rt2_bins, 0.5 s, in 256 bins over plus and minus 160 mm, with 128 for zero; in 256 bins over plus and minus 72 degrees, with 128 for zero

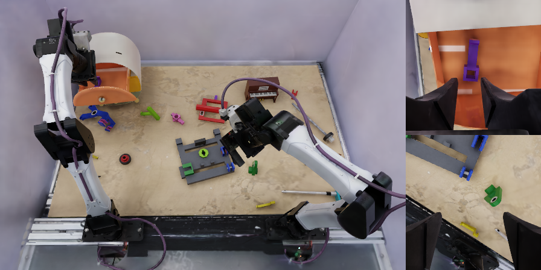R 212 -127 180, 30 27 -91, 65 -76 -1, 84. L 461 396 238, 49 2 -87, 8 -100 1, 32. Camera -162 13 966, 49 -1 -87, -1 -100 0

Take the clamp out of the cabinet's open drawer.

0 128 128 128 128 128 128 19 128 128 128 128 128 128 162
